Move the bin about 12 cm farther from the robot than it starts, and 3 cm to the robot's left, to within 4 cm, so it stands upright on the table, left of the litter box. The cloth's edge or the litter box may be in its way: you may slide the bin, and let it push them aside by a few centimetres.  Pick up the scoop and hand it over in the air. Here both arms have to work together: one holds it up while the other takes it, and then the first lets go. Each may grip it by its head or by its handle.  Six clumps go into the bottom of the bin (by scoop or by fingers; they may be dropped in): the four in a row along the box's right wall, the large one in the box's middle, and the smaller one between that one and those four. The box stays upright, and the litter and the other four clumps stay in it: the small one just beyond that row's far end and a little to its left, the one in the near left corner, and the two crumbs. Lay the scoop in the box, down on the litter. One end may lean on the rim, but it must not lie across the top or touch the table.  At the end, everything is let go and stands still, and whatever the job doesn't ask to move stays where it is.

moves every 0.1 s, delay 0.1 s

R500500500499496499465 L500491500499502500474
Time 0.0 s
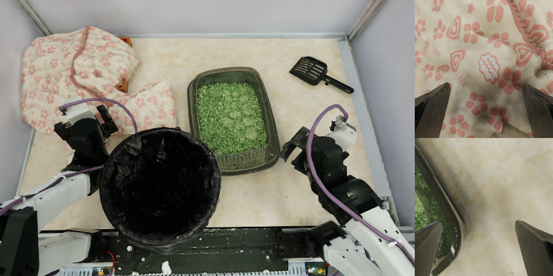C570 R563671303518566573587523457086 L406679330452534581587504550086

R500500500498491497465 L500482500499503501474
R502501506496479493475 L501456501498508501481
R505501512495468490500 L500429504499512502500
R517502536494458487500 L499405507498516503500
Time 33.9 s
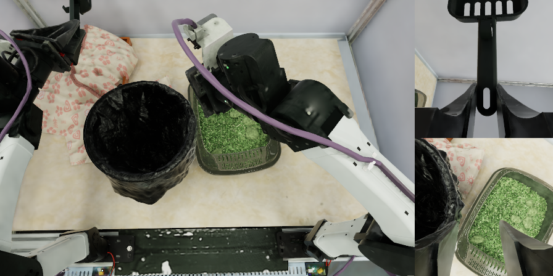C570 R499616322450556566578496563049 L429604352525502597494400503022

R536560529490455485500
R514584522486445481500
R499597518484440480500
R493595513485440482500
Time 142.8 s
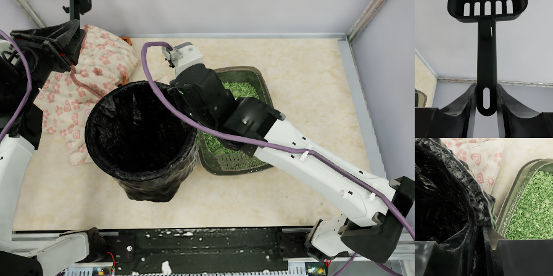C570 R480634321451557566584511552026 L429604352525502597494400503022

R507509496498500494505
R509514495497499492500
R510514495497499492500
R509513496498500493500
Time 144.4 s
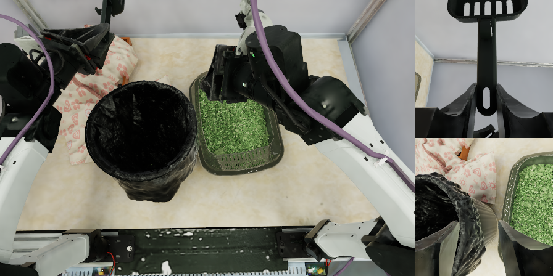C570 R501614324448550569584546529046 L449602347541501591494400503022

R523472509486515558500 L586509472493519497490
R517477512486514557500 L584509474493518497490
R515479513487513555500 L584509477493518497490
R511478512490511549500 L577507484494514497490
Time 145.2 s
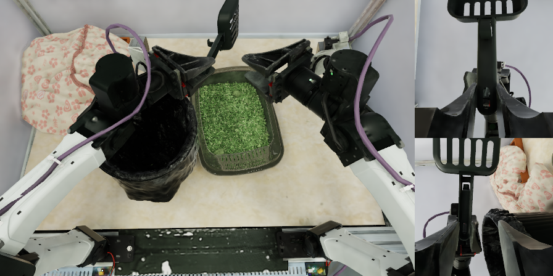C570 R519608331445524580522597486046 L503608331574507567495401516022

R499486500502500512500 L528490500501500496490
R497491499502499507500 L514488504502498497490
R497494498502498505500 L506486505502498496490
R497496498502498504500 L502485504503498496490
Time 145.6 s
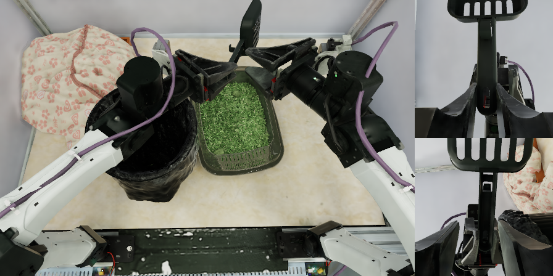C570 R519605332445519581512598486046 L512609329576508565495402517022

R498496498502498504500 L501487504502498497490
R498497498502498503500 L502488503502499497490
R499498498 L502488503502499497490
R499498499 L502490502502499497490
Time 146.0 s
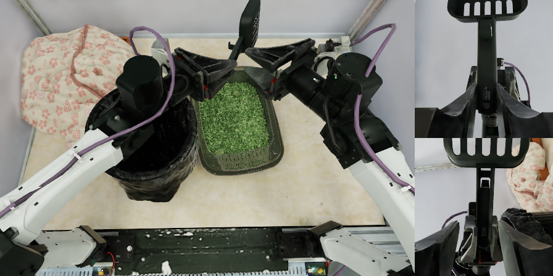C570 R519604332443517580510599487046 L512608330575506566494401516022

L502493502
L501498501
hold
R501502501
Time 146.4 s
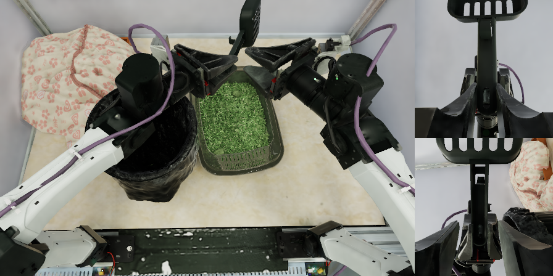C570 R518603332442515580509599488046 L512605331574504567492401514022

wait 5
R495503507
R490504514
R483505524
R479504532
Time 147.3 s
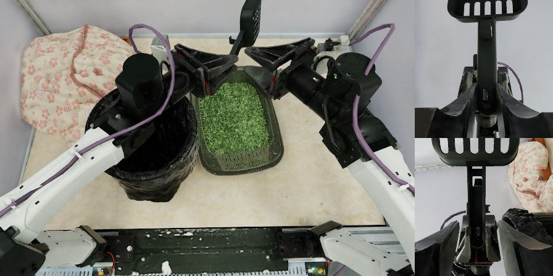C570 R518605333443516580509599486046 L512605331574503567492401514022

R478496530
R480488524504501502500
R484488515504501501500 L504500494500504500490
R487489508504500501500 L506500491500505500490
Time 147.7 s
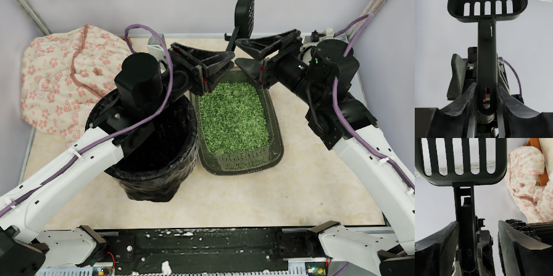C570 R514608342443518580510598484046 L510605333571504571491401514022

R488491503503499501460 L507500490500506500490
R488492502503498501460 L507500490500506500490
R488495502502498500465 L506499491500506500490
R488498501501498500490 L506501491500505501490
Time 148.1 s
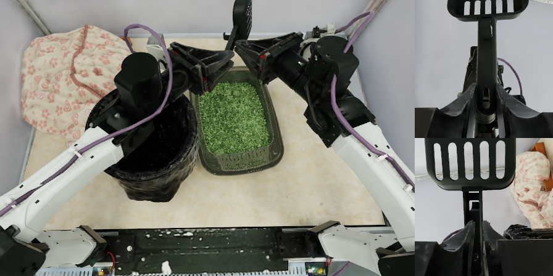C570 R514606343445516582508599486006 L510605334571503571490401514022

R488497500 L506502491499505501490
R489496499501497500500 L506502491499505501490
R491496498501497500500 L507502490499505501490
R492496498501497500500 L507502490499505501490
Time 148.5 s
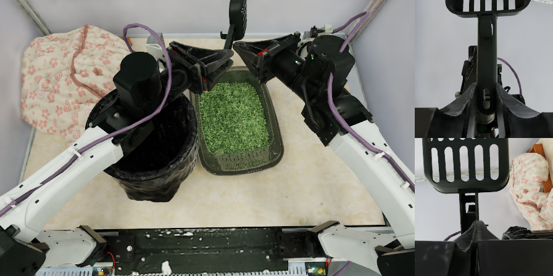C570 R513607344446517582509599486000 L510605334570503571490401513022

R492496497502497500500 L507502490499505501490
R493495497502497500500 L507502490499505501490
R494496497502497500500 L507502491499505501490
R494495497502497501500 L506502491499505501490
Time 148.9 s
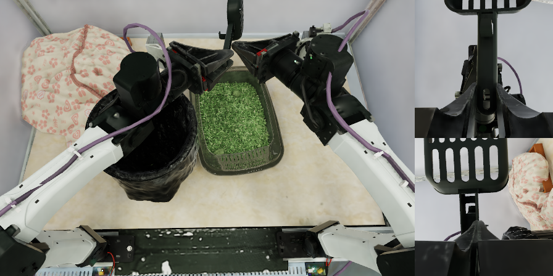C570 R513607344446517582509599486000 L510605334570503571490401513022

R494495497501497501500 L506502491499505501490
R495495497 L506502491499505501490
R495495497 L506502492499504501490
R496495497 L506502492499504501490
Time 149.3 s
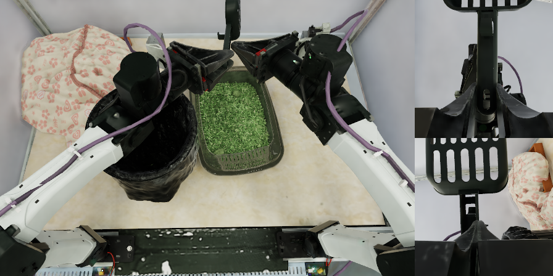C570 R513607344445517582509599486000 L510605334571503570490401513022

R496495497 L506502492499504501490
R496495497 L506503492499504501490
R496496497 L506502492499504501490
R496496497 L505502492499504501490
R496495497 L506502492499504501490
R496495497 L505502492499504501490
R496495497 L505502493499504501490
R496495497 L505502493499504501490
R496496497 L505502493499504501490
R499495493501496501500 L505503493499504501490
R502494489501494501500 L505503493499504501490
R505494483501489502500 L505503493499503501490
R508493478500483502500 L505503493499503501490
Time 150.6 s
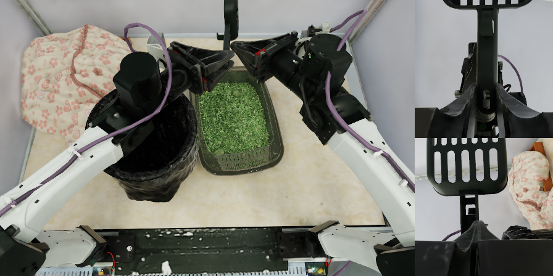C570 R512607344444517581509599486000 L510605333572502570490401513022

R508493477500479503540 L504503494
R506493477500478503540 L502503497
R502493479501480503540 L499503502
R500494482501483502536 L494502507500496501490
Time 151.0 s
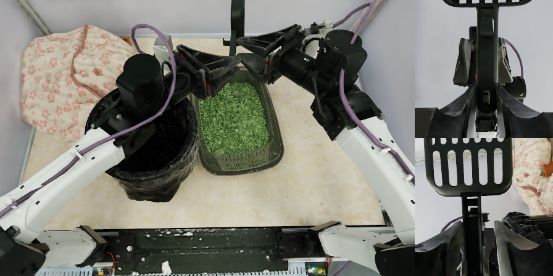C570 R514606340432516571508599486039 L515605328578503562492402515022

R506498492500492501532 L484499521501489501490
R512500500500498499519 L479497530502485500490
R514501504 L479497530502484500490
R516501507500505499500 L483496525502486500490
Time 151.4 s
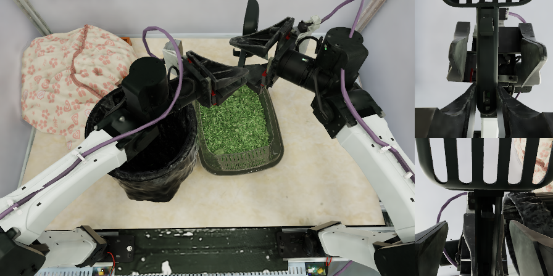C570 R510604335421514559508599487073 L516606325582505557494402517022

R517503508500506499500 L489496518502489500490
R517504509499506499500 L493496512501492499490
R515504507499506499500 L495496508501494499490
R510503504499504499500 L497496505501496499490
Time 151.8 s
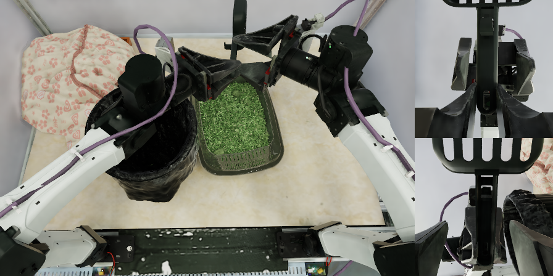C570 R513604336422513561508599488073 L513607329577505564493401516022

R505503501 L498496503
R502503499 L499496501
R502503499 L500496499
R501503498 L501496499
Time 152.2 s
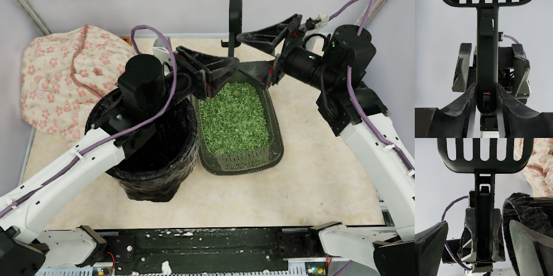C570 R514604337423514562508599488073 L513607330575505566493401516022

R501503498 L501496499
R501502498 L501496499
R500502499 L501497499
L501497499
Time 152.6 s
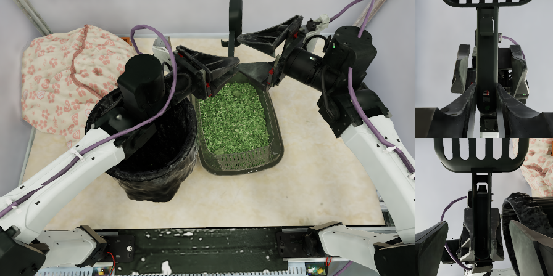C570 R514604336423514562508599487073 L513606330575505566493401515022

L500499499
hold
hold
hold
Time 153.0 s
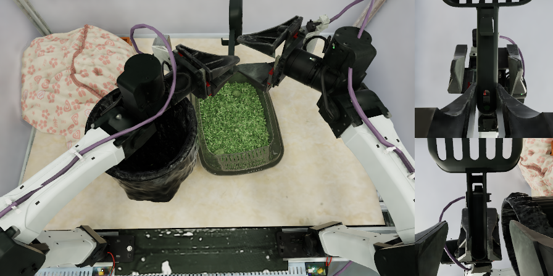C570 R514605336423515562508599487073 L513605330575504566492401514022

hold
R496500503
R493501506
R489501510
R486501514
R482501516
R479496516
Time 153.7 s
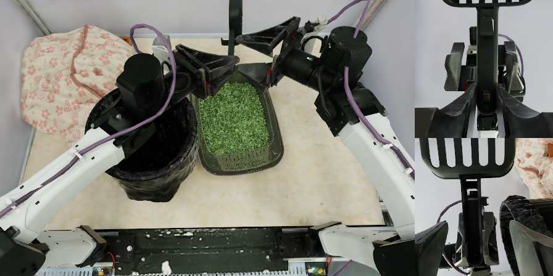C570 R513607338424517563509598485073 L513605330575504566492401514022

R481490514503499501500
R483487513504500501500
R487486510504500502500
R491488507504500502500
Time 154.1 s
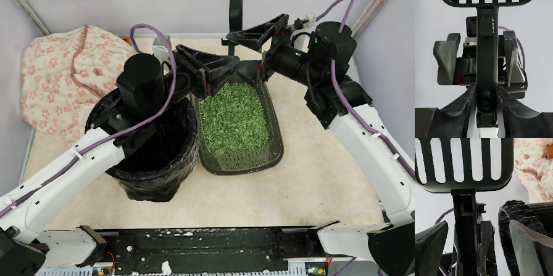C570 R509608341424518563510598484073 L513605330575504566492401514022

R493489505504499502500
R493488504504499502500
R493489504504499502500
R493489504503499502500
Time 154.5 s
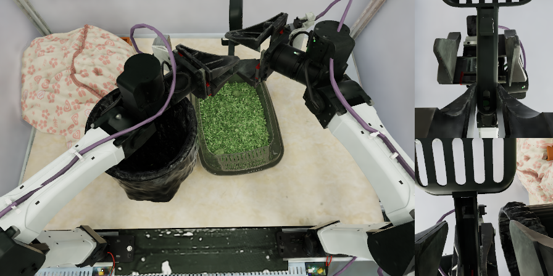C570 R509608342424518563510598484073 L513605330575504566492401514022

R493490503503499502500
R495491502
R498495501
R500498500
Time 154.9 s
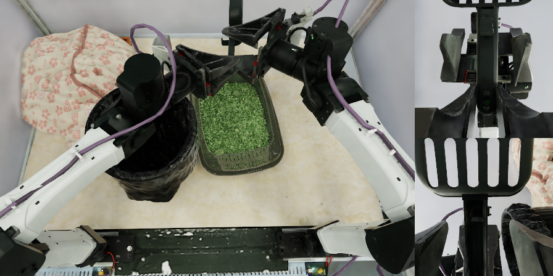C570 R507606343424515563509599487073 L513605330575504566492401515022

hold
hold
hold
R500501500499500500460
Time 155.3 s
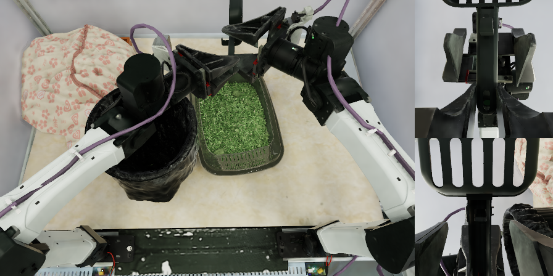C570 R507605343424514563508599488073 L513605330575504566492401515022

R500501500499500500460
R500501500500500499460
R500502500500500499465
R500501500500500499470
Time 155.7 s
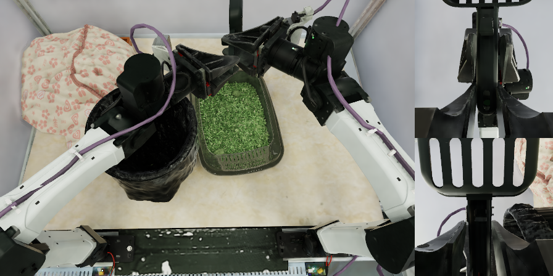C570 R507605343424514563508599487026 L513605330575504566492401514022

R500501500500500500479 L501502500
R500501500500500500479 L501502500
R500501500500500500479 L500502500
hold
L501502499
L501502500
L500502500
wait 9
L500502500500500500540
L500502500500500500540
L501502500500500500540
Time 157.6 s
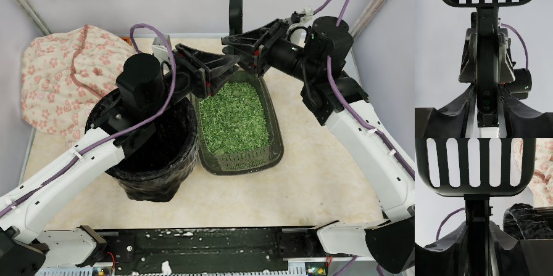C570 R507605343424514563508599487022 L513605330575503566492401514040

L500502500500500500507
hold
hold
hold
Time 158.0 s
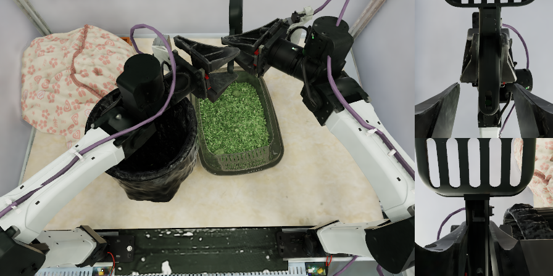C570 R507605343424514563508599488022 L513606330575504566492401515064

hold
L495497495
L491496491
L476491479
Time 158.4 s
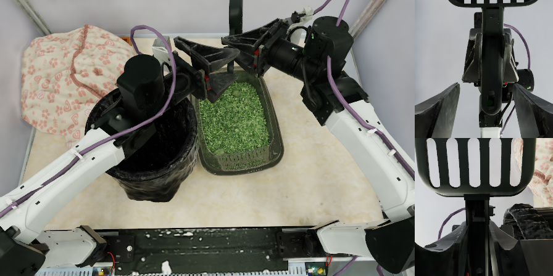C570 R507605343424514563508599487022 L512606330575504566492401515064

L464486469
R503502499500498495490 L453484460
R506504498500496491490 L450484456
R513510495499491479490 L458491461
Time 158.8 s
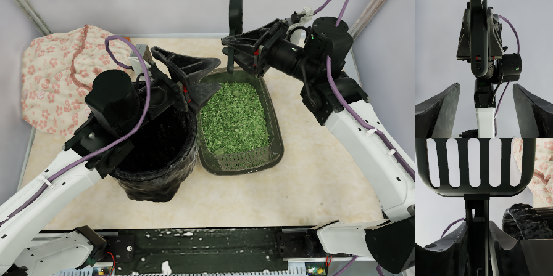C570 R507606343424515563509599487022 L501601320574501567490401512064

R521511493500486469490 L466501469496502503500
R528516488500481459490 L480510481494502504500
R533527481499477452490 L489517490493502505500
R530548470495474447490 L497518497493502504500
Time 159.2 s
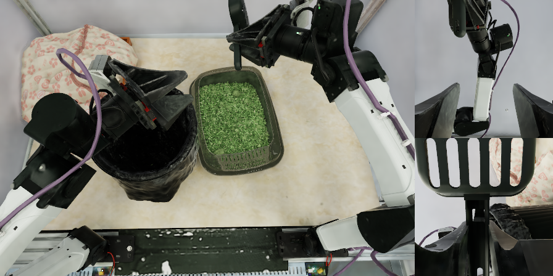C570 R512606346426536556541591495022 L488594308574497567488401509064

R529564462491474444490 L501518501494502504500
R526579455490474442490 L502514503495501503500
R521583449490474442490 L502511503496501503500
R517583447491474443490 L502510503497501502500
